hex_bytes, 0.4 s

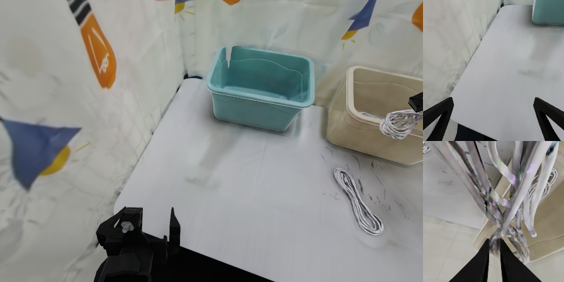R 503 327 252, 28 96 3, -10 -1 99, 13. L -139 437 71, -7 53 85, 99 12 1, 99. Base. Camera 557, 0 86 50, 100 0 0

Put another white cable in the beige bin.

6809218A29317B9B69FFF800800800800800800026800800800
